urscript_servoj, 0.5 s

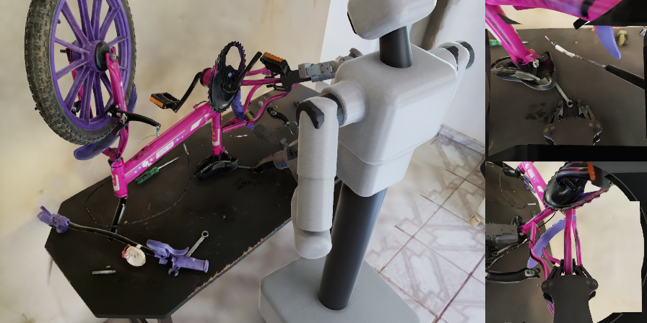R joints 9 15 -30 -125 -40 14 48, 403 81 279, 56 79 -26, 58 -14 81, 18. L joints 29 18 28 -125 -37 27 58, 314 185 15, 70 19 -68, 27 -96 0, 36. Camera -570 784 1012, 63 -39 -67, -52 -85 0
servoj([0.1556, 0.2569, -0.5260, -2.1752, -0.7016, 0.2465, 0.8390]) # right
rq_move(191) # right
servoj([0.5119, 0.3094, 0.4867, -2.1847, -0.6387, 0.4770, 1.0154]) # left
rq_move(129) # left

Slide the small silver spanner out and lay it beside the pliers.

servoj([0.1792, 0.2316, -0.5307, -2.2148, -0.6953, 0.2481, 0.8402]) # right
rq_move(255) # right
servoj([0.5183, 0.3006, 0.4817, -2.1836, -0.6332, 0.4874, 1.0114]) # left
rq_move(130) # left
